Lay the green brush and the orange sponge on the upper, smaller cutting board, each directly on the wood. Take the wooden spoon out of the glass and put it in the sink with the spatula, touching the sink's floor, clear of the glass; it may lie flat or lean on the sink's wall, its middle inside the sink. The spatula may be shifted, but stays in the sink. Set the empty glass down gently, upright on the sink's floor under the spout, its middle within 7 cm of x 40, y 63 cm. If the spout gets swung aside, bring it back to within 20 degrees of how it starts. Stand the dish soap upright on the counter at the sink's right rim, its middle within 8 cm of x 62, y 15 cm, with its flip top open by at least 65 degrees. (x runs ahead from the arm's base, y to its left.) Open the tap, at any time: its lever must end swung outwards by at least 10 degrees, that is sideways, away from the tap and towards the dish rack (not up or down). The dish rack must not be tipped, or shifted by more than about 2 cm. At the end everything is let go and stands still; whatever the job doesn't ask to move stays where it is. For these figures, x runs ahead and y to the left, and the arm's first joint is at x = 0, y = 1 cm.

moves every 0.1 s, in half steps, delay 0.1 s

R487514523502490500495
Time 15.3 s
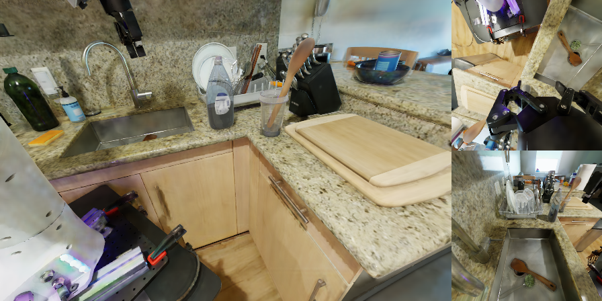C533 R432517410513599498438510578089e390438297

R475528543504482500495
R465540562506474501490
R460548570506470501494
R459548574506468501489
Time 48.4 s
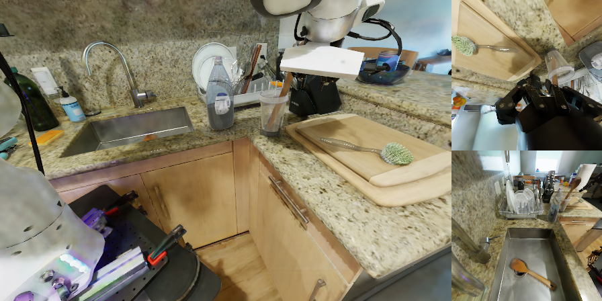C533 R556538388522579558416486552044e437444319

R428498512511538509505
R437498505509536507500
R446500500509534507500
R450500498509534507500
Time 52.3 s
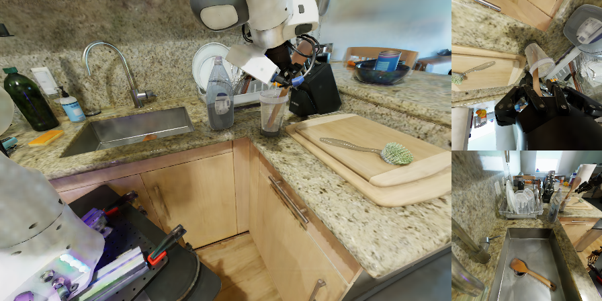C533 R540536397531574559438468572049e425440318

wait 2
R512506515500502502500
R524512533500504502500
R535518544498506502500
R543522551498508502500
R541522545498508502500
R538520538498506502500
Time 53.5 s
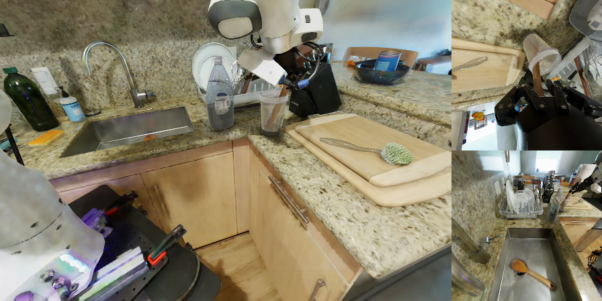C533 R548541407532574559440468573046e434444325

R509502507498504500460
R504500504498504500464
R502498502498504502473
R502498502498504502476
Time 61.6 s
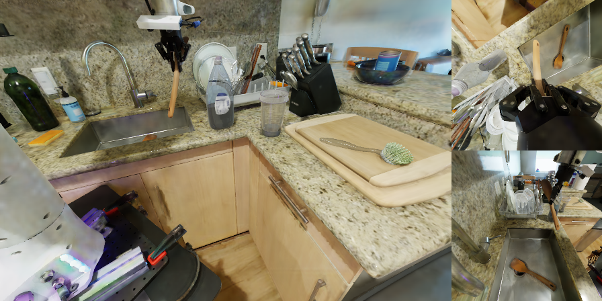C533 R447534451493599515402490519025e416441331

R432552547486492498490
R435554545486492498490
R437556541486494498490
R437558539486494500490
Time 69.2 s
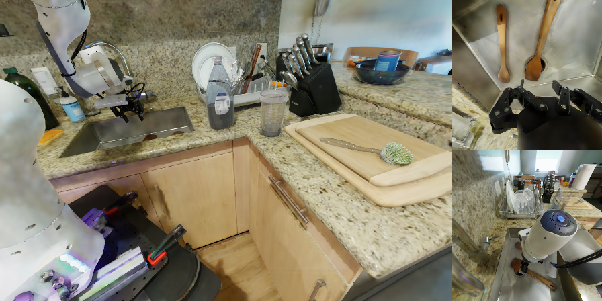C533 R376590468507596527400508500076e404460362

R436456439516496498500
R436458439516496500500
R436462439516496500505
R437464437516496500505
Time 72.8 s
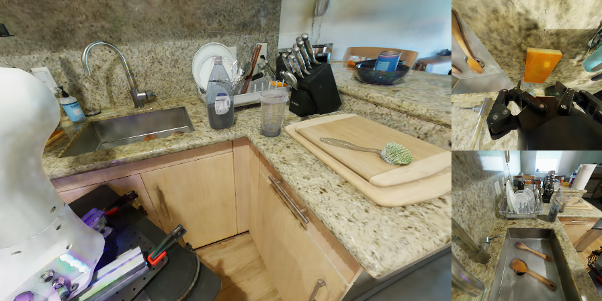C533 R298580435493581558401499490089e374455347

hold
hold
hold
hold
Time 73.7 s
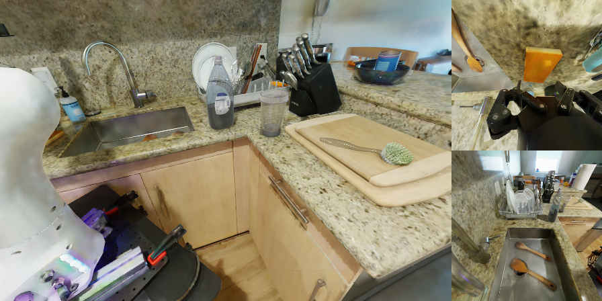C533 R297581435494580560401500489089e373456348

R504538515
R502538516
R500536516
R499526512498496502490
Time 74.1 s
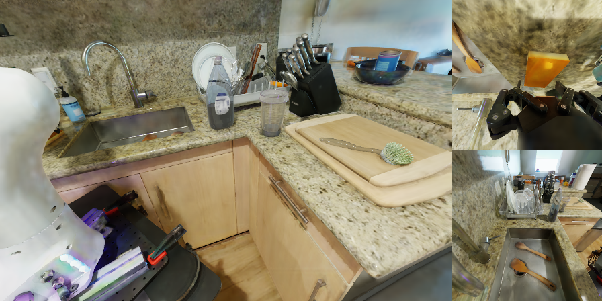C533 R298586437494579560401501489089e371459350

R497516508498496502490
R497506506498498504492
hold
hold
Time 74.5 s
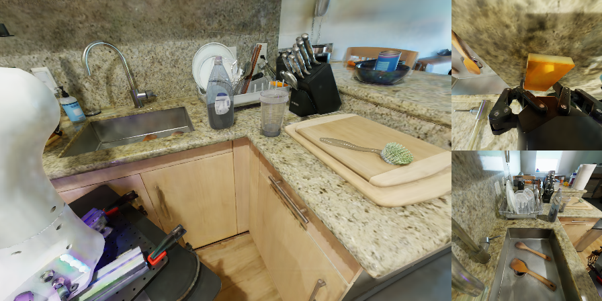C533 R298588438494579561401501489079e371460351

hold
hold
hold
hold
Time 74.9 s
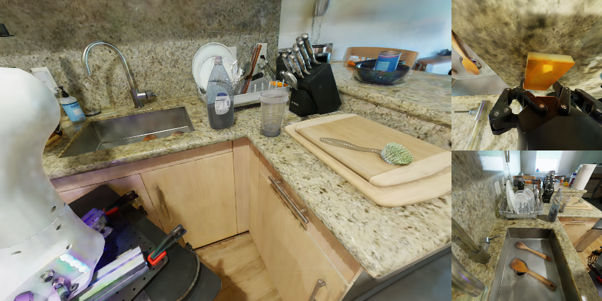C533 R298588438493580560401500489079e371460352

hold
R500502498500498500460
R502500498500498498460
R502500498500500498460
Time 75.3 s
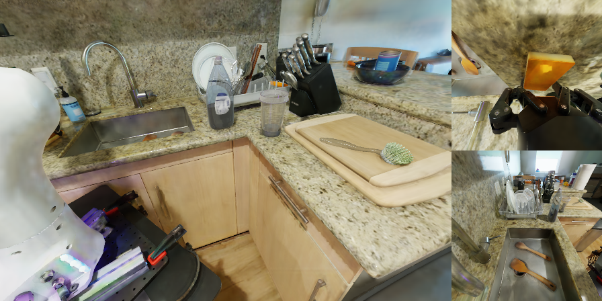C533 R297588438492580560401500488067e371460352

R502500498500500500460
R502502498500500500460
R502502496498500500460
R502502496498500500460
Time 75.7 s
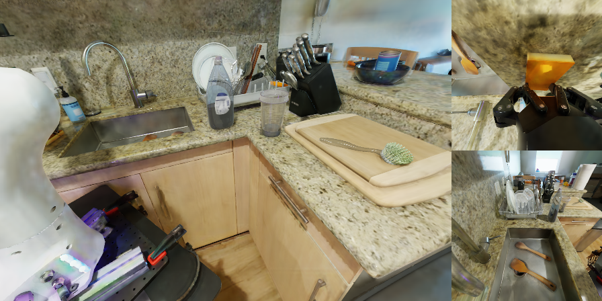C533 R297588438492580560401500488056e371460352

R502502496498500500460
R502502496
R502502496
R502502496
R502502496
R503484492
R503468488
R504448482
R506430479
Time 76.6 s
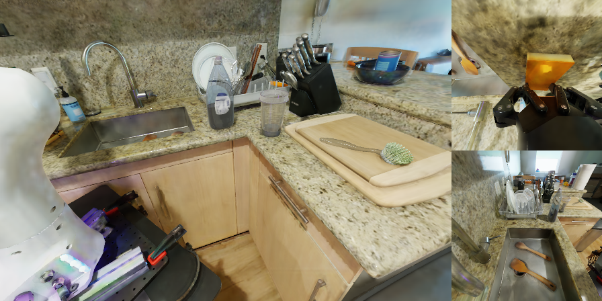C533 R297587438492580559401499488056e371459351

R508438481
R510452485
R513470487
R511482491
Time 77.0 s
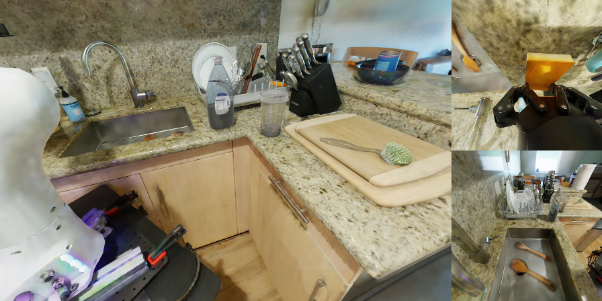C533 R297581436491580559401498487056e373457349

R509486493
R507486495
R506484497
R506486497
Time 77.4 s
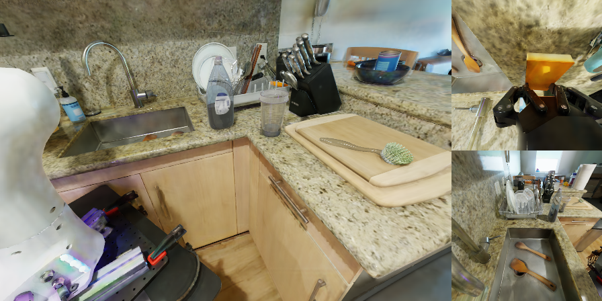C533 R297580435491581559401499487056e374456348

R506490499
R504496498
hold
hold
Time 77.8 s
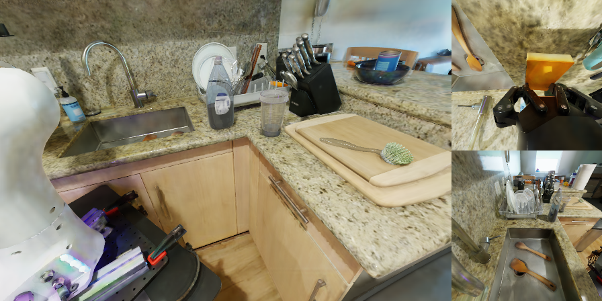C533 R298579435492580559401500488056e375455347

R498504502
R498502502
R498502504
R498502504
R498502502
R498502502
R496502502
R496502502
R496502502
R496502502
R496502502
R496502502
R496502502
R528500505496502500490
R558498506492502497490
R582494507488504497490
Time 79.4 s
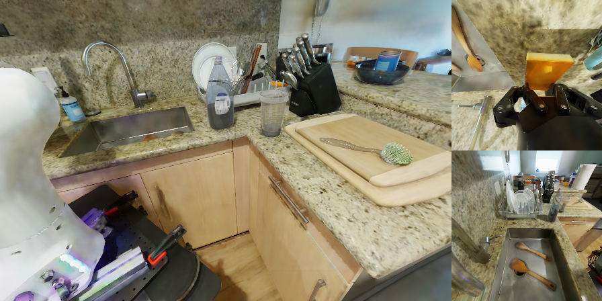C533 R300579436494581558401500489056e376454347

R600490503486502496490
R605482496486502498490
R606476490486500498490
R604474486486500500490
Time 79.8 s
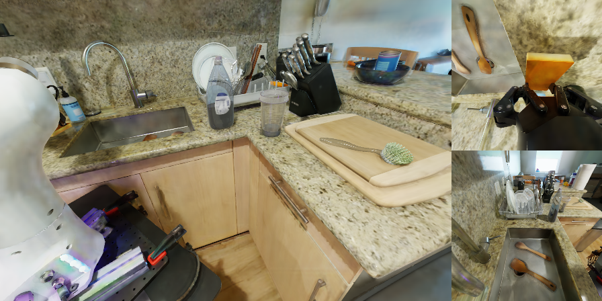C533 R314580439497585553400502492056e381452347

R605474482486500498490
R603476481486502498490
R603476479488504499490
R603476479488504501490
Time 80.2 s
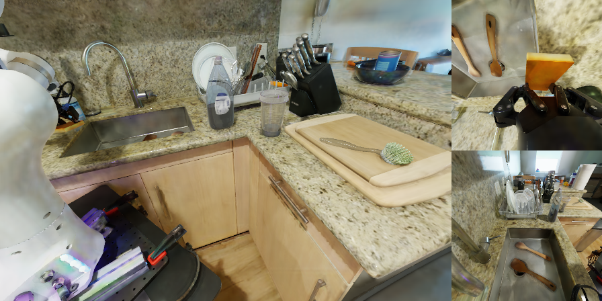C533 R329578440500589546400503494056e388449345

R601474479488504501490
R603474479488506501490
R603472479490506501490
R601474479490506501490
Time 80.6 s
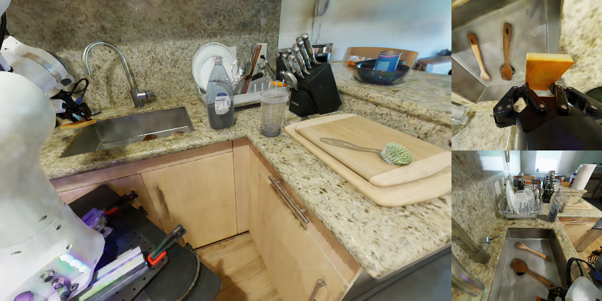C533 R343576440502592539400503498056e393446342

R601474477490506499490
R601474477490508499490
R601474479490508499490
R603472477490508497490
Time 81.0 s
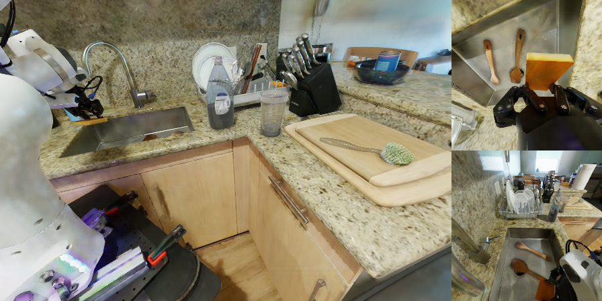C533 R357575439503594533400502502056e397443338

R605472478490508497490
R605472478491508495490
R605472478489508495490
R605474476489510495490
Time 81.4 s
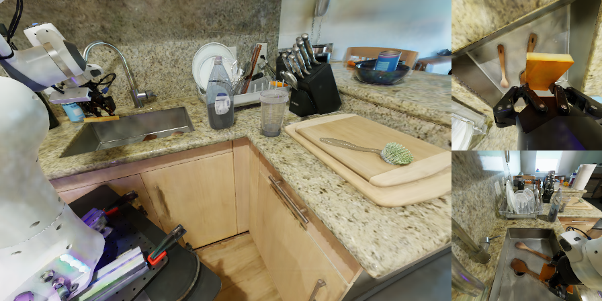C533 R372573438505596527400503506056e400441334

R601474475488510497490
R604474473490510497490
R606474472490508497490
R606474470491508495490
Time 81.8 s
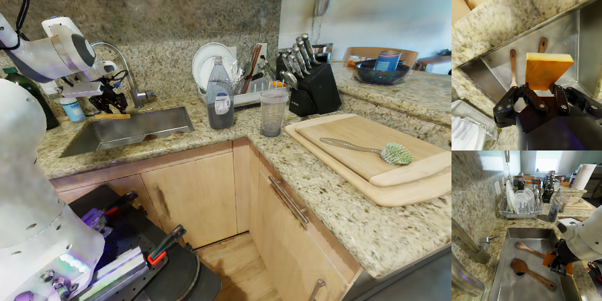C533 R386571436507598521401504511056e402440330

R606474468490510497490
R605476465490512497490
R603476465492512497490
R603476463494512499490
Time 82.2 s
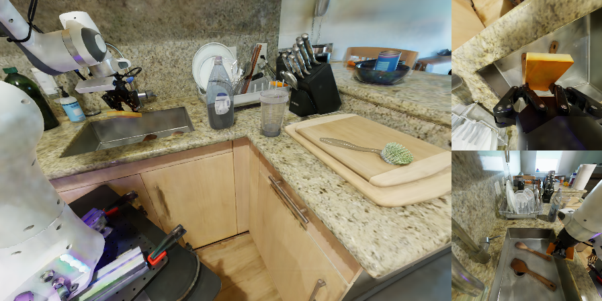C533 R400570433508599515401506515056e404439327

R603476459494514501490
R601476459496514502490
R600476455496514502490
R598476453498514502490
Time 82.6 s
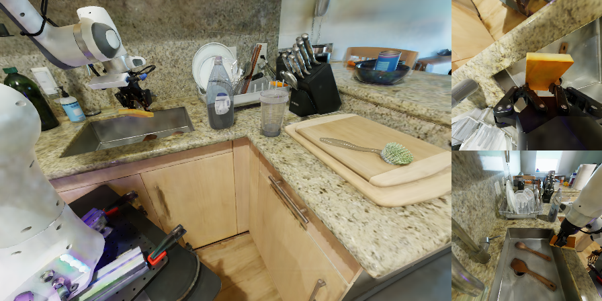C533 R414568430508599511402506521056e406438325

R596476452498514502490
R596476448498514502490
R595478446498516502490
R593478446498516502490
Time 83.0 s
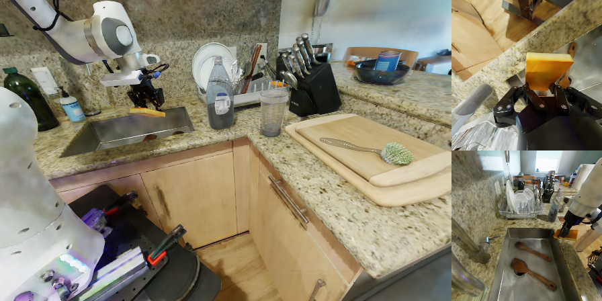C533 R428567424508599508404505528056e408438321

R591478444498514502490
R591478444496514502490
R589480444498514502490
R589480444498516504490
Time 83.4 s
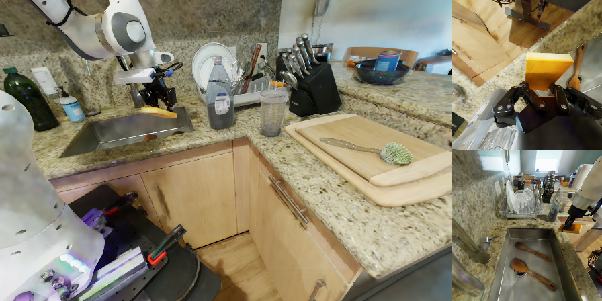C533 R441566418507600506406505535056e409437319

R589480444498516504490
R587480443498514504490
R587480445498514502490
R588478448498514502490
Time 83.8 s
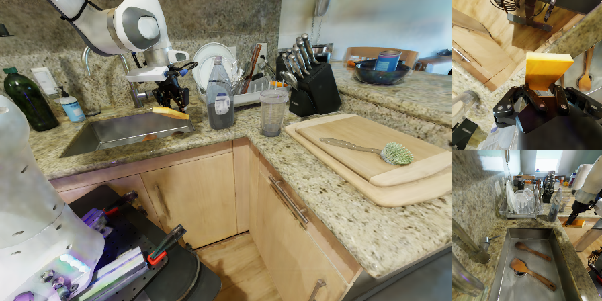C533 R454565411506600503409504541056e411437317

R586478449496514504490
R590476452496516504490
R594476454496516504490
R593478456498516504490
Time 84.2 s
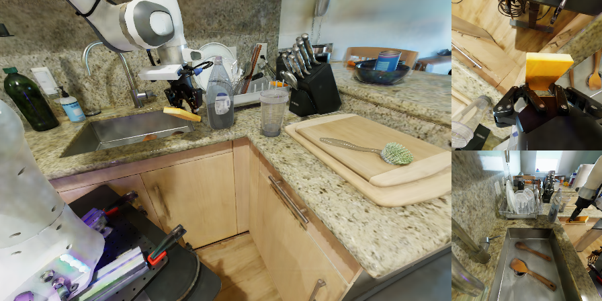C533 R467564404504600501412503547056e412437315

R593480458496516504490
R595482458496516504490
R595486460496516504490
R599486461496514502490
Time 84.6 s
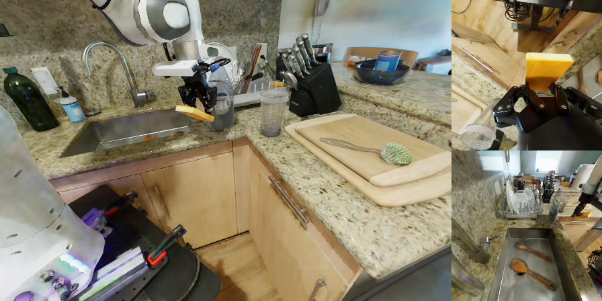C533 R479561397503600499416503554056e414437315

R599488461498512500490
R599488461498512498490
R599488461500510496490
R601486459501510494490
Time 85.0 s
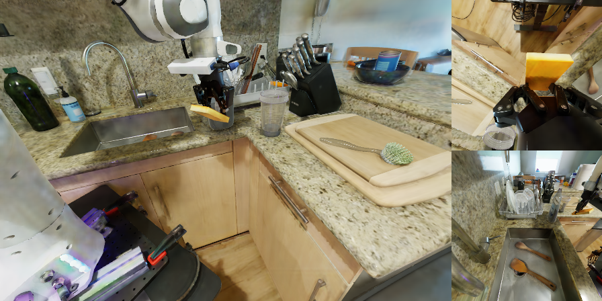C533 R492560391503600499419503558056e417438316

R601486459501508494490
R603486459503508492490
R605486459503508492490
R605486461503508492490
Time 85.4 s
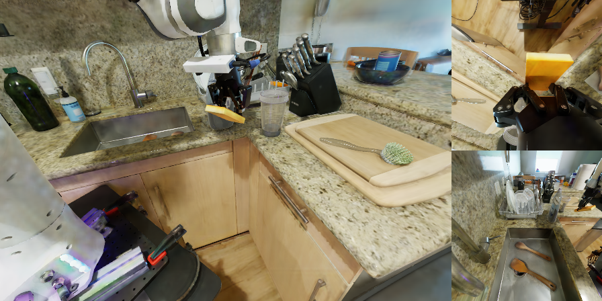C533 R504559385505600499421504561056e420438317

R607488464505508491490
R610490466505508491490
R610490468505508491490
R614492473503508490490
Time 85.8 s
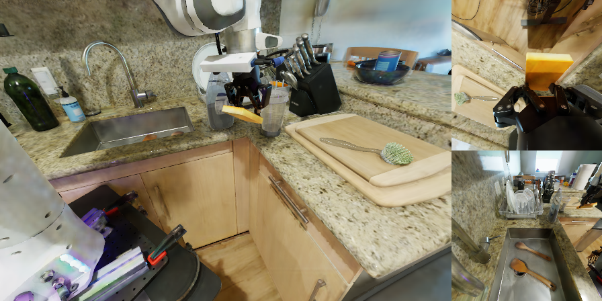C533 R517558379508600501423505564056e424439319

R617494479503508488490
R617496483503508488490
R620500491505508489490
R621502497507506489490
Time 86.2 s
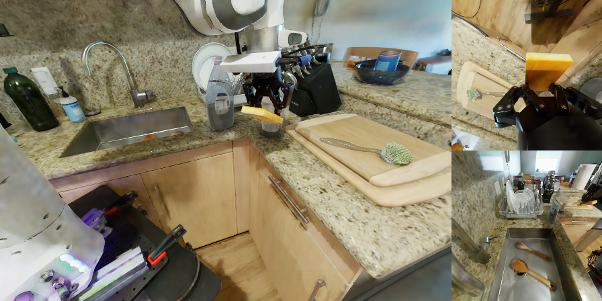C533 R531557376511599503426507567056e429442323

R623502502507506489490
R624504508512502485490
R625506514516500484490
R621508518518498484490
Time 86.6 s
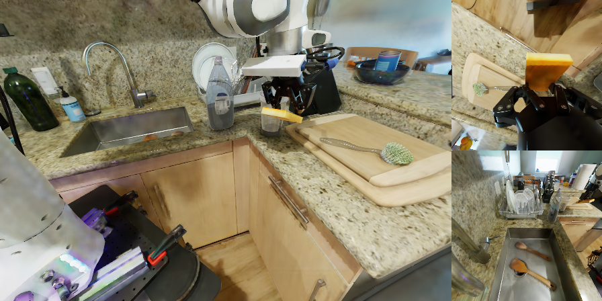C533 R545558377516598509427506568056e436445327

R618510525518498484490
R617510533518498484490
R615510537518496484490
R614512541518496484490
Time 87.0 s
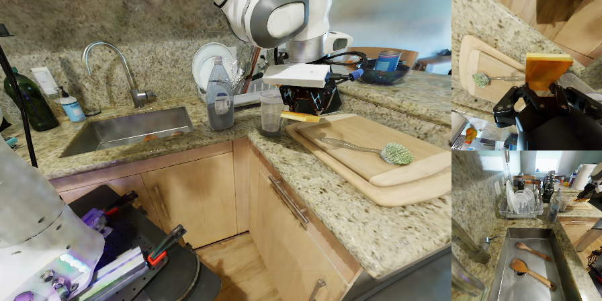C533 R559560381522596519426503567056e444450331

R616514545518496484490
R614514545518498484490
R613514547518498484490
R615514547518498484490
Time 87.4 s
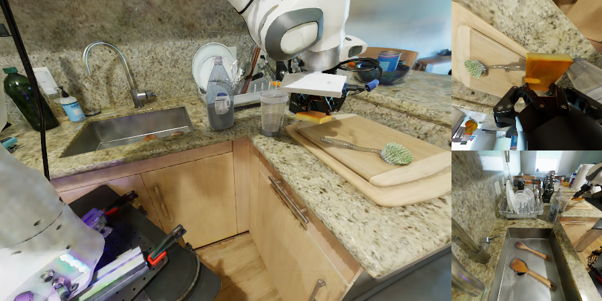C533 R571563388526592528425501566056e452457334

R613512547518498484490
R615512547518496484490
R615514549518496484490
R615516549518498482490
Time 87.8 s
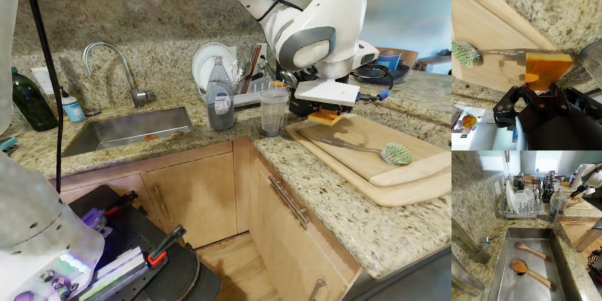C533 R583566395530588537423499564056e461466335

R609524548518498484490
R598530545516500484490
R586532540514500485490
R571524530510500487490
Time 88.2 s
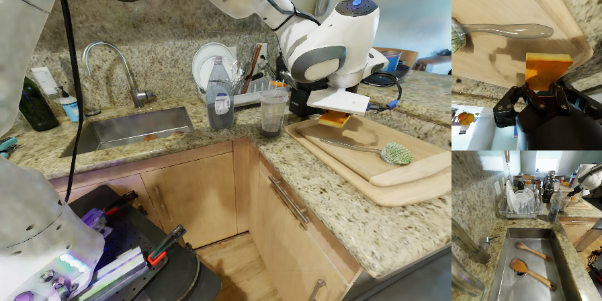C533 R594571402533583544422498563056e469476335

R560522525507500489490
R550516520505502489490
R542514517505502489490
R537512514505502491490
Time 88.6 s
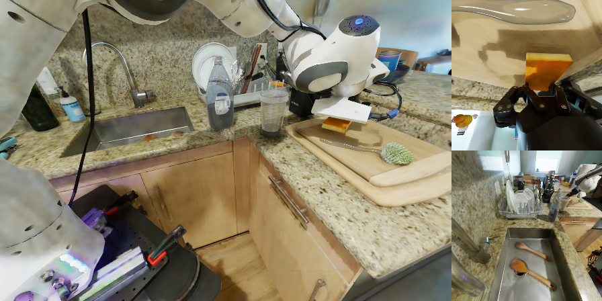C533 R598575405535581546422498563056e473484336

R531508510503500490490
R528506505503500492490
R526506501501502492490
R524508501501502492490
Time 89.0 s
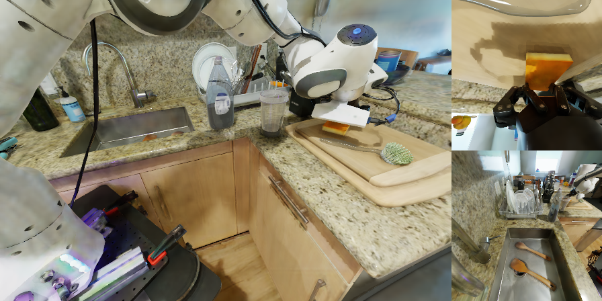C533 R599578406536580548422498563056e474487337

R522510500501502494490
R520506502501500494534
R520500500501500494534
R520496500501500494534
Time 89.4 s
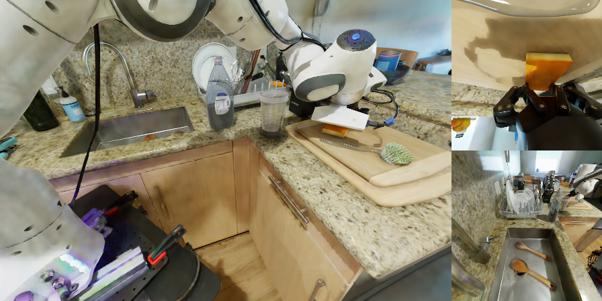C533 R600580407536580548422498563063e475488337

R520492498501502494526
R518492498501502494517
R514496498501500494508
R510498499
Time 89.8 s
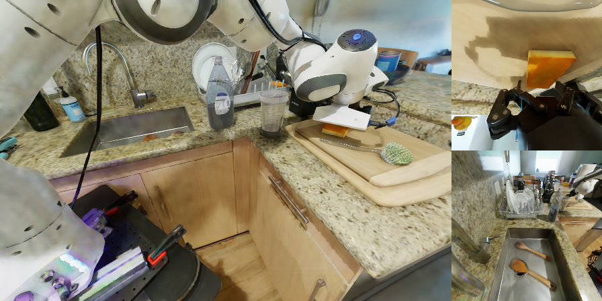C533 R602579406538579548423499563089e475489337

R506502501
hold
hold
hold
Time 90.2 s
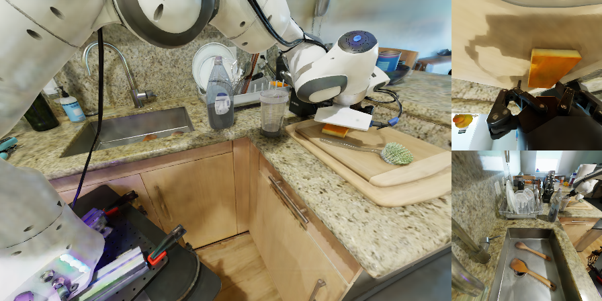C533 R603579406539579548422500563089e476490337

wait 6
R493474491
R486448484
R472426481498502502500
R454412477
R430416476494506513493
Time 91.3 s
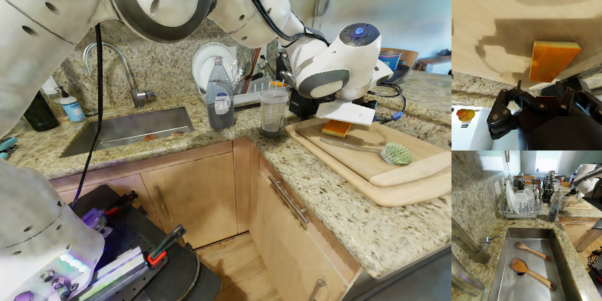C533 R603572406541577549422501563089e474486336

R412424474494510521493
R398436472491514525490
R392442472489516527500
R391446470487518527491
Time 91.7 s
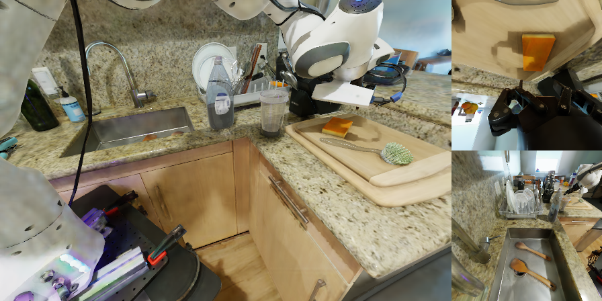C533 R596560407537580548425496566077e468475335

R389448467487518527495
R389448465487518527490
R389450463487518527494
R388452461487520529490
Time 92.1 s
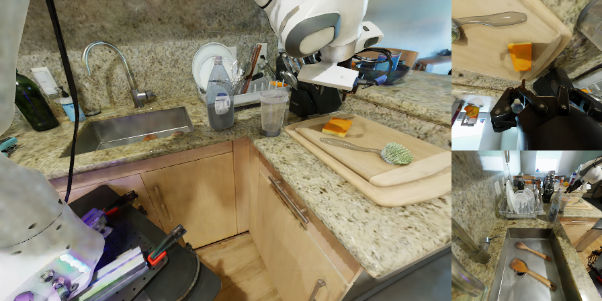C533 R584552407532584543430491570067e460465336

R388454461489522529495
R385460463485520523490
R385464463482516518495
R381472467481512512491
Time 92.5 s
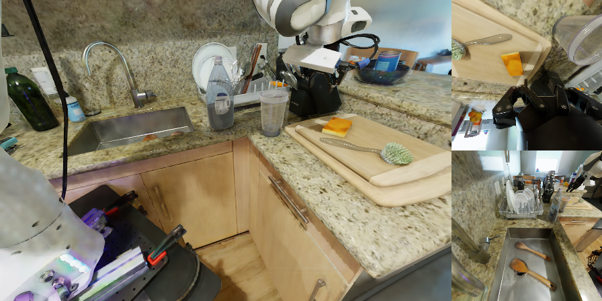C533 R572546407526589537435488575056e451457335

R379476466479510510500
R383484467479510508491
R391490464479510506494
R406496463481510506500
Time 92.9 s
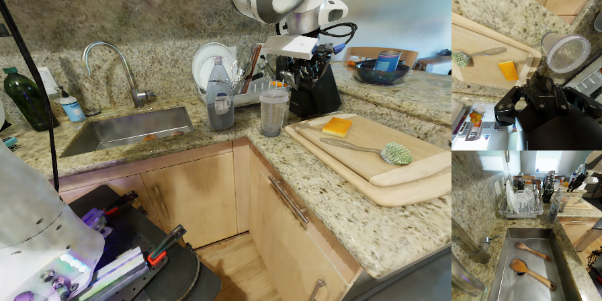C533 R559542408526592530436493577046e443451333

R430498462487510507500
R440500461489508505495
R448500462489508505495
R450498464489508505500
